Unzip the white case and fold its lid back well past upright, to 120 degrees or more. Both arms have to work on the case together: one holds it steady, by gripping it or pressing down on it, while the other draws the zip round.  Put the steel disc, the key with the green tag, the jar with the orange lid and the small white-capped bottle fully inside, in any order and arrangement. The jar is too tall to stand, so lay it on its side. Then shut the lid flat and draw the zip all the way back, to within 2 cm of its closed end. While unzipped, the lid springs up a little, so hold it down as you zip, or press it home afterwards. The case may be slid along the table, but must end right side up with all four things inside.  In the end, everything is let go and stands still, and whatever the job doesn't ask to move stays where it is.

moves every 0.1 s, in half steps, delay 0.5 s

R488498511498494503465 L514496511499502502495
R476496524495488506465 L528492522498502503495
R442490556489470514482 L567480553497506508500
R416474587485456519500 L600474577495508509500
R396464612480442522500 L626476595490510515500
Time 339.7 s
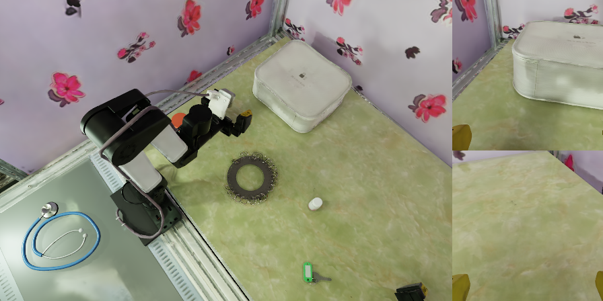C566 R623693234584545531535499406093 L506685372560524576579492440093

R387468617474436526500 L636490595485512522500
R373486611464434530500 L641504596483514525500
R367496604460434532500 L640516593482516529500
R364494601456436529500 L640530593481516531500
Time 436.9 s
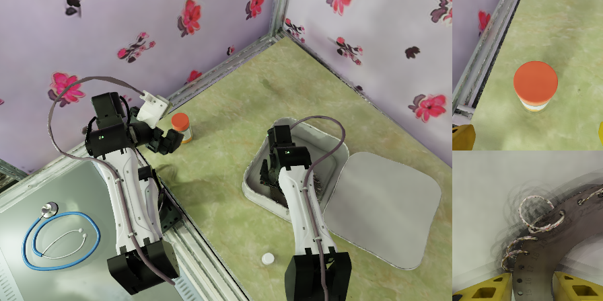C566 R536707318504599514596500472028 L458674346539571559583500445087

R500490503503500500518 L505514509499504502500
R500490503503498500511 L514532521
R499494502 L519542538502502501500
L519550551504496501500
L516548561509488502500
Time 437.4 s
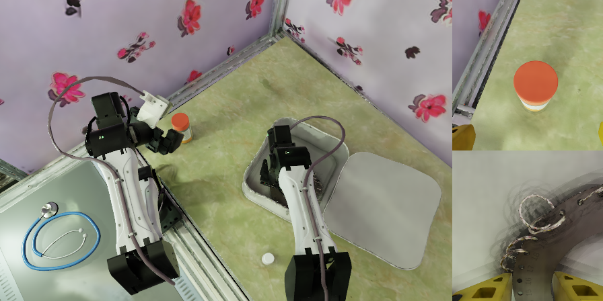C566 R536707318505599514596500472035 L458675346539571559583500445087

R499490502 L509536563512484502500
R499478502 L503524564514482498500
R499450502 L500512561514482498500
R499420502 L501508557514486498500
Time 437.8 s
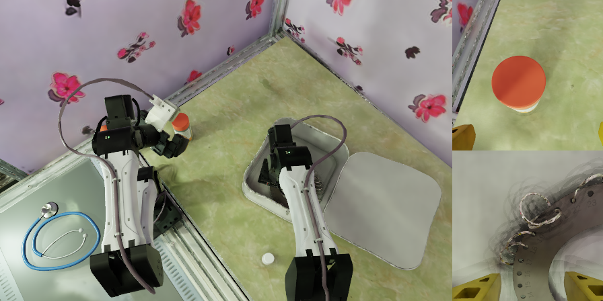C566 R536706318505599515596500472045 L463683346543574552579498438087

R498420499 L502500545514490498500
R500448487494500501500 L499494540514492498500
R501488476487500500500 L497488533511492499500
R500512474484500500500 L499488527510494500500
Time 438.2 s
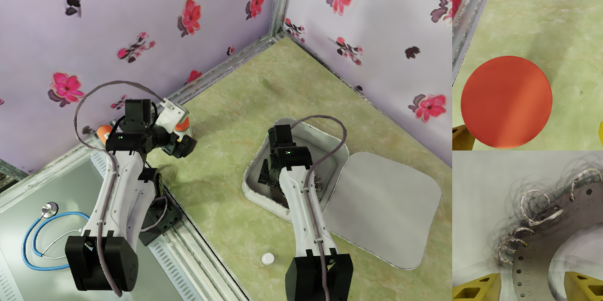C566 R536704318505599515596500472045 L466692351541574553581498441087

R499526479484500500500 L498490522508496499500
R498526486487500500500 L498490519508496499500
R497526490490500500500 L496490518507496498500
R497532490489500501500 L498492516506496499500
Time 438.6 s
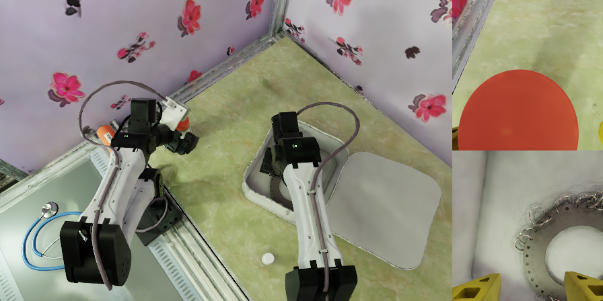C566 R536689321504597522596502472045 L466694355540573556582499443087

R497538490489500501500 L497492513506496499500
R498534493490500500500 L497494510
R498522496494500501500 L498496506
R498506499
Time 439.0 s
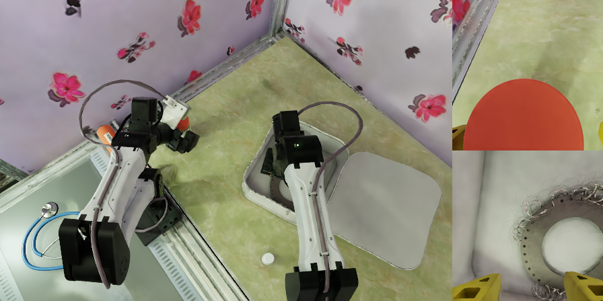C566 R536688320504598521596502472045 L466693356540572557582499443087

R499496502
R499494502
R499494502
R499494502
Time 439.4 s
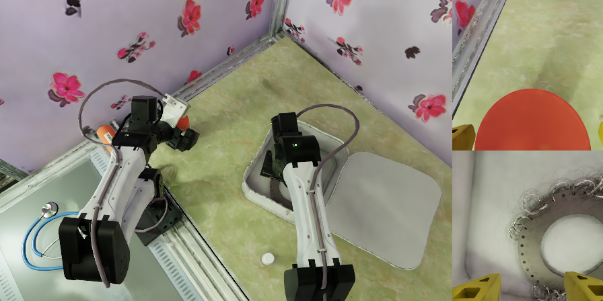C566 R536693318505599515596500472045 L466692357539570559583500444087

R499494502
R499494502
R499494502
R499496502
R499494502
R499494502
R499496502
R499496502
R499496502
R500496500
R500496500
R500496500 L500500500500500500460
R500490503 L500500500500500500460
R500490503 L500500500500500500474
R500490503 L500500500498500499492
R500490503 L500500500498500499492
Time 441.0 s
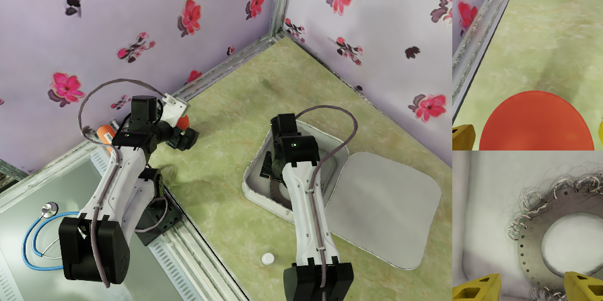C566 R536694318505599514596500472045 L466692357539570559583500445087

R500490503 L500500500500502500493
R499492502
R499492502
R500492503
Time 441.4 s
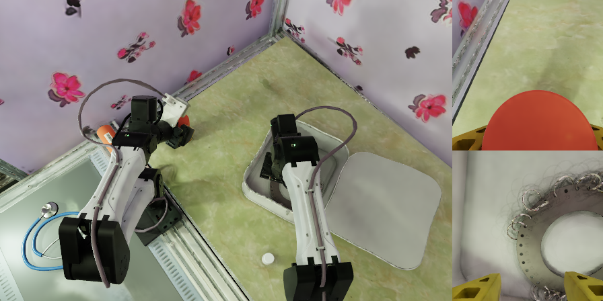C566 R536694318505599514596500472045 L466692357539570559583501445051

R499496502
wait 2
R503492487500496500500 L503488500
R508482473 L503476500
R516454438504490501500 L503436500
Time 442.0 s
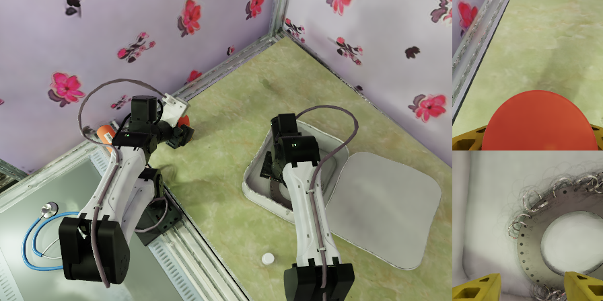C566 R536693318504599515596500472045 L466692357539570560584501445051

R523428419512484502500 L503398500499502502490
R532412395514478501500 L509348502499510507490
R542404393520476501500 L517328495497516513490
R548440382518474499500 L550368479492540527490
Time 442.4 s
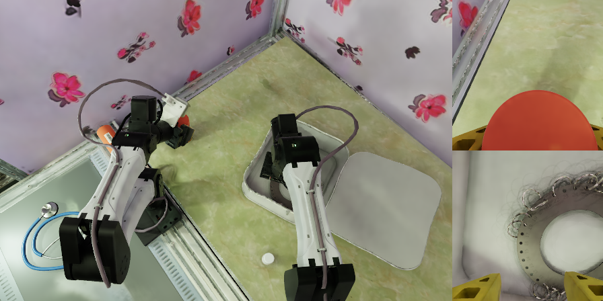C566 R536693315505599513596499472045 L466692357539571559583500445051

R547480366514472498500 L582418461486560537490
R544532364511472499500 L599476449486574547490
R542564370512474497500 L597500452493574551490
R537578389514478496500 L597502462505572552490
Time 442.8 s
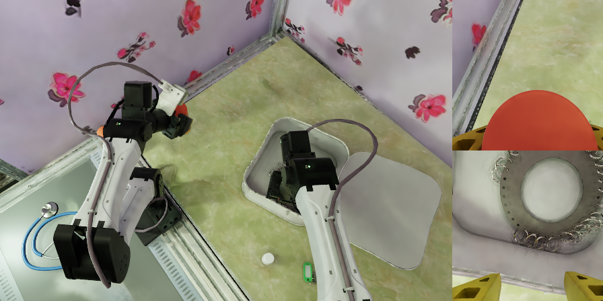C566 R540678296503598517597501478045 L467671360540570560582503443051

R533580406517480495500 L602496471514572550490
R525560446515484497500 L614484478524572550490
R518544471514486496500 L622484482530572549490
R510524500510488497500 L630486481533572552490
